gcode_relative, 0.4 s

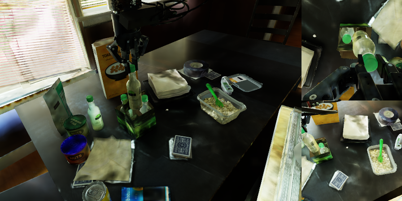R 564 127 297, 1 0 -100, 25 97 0, 24. Camera 203 501 549, 49 -63 -60, -81 -58 -5

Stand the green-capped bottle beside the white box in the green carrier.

G91 G1 X0.1 Y0.5 Z-29.2 A-0.1 B0.0 C0.2 S0.3
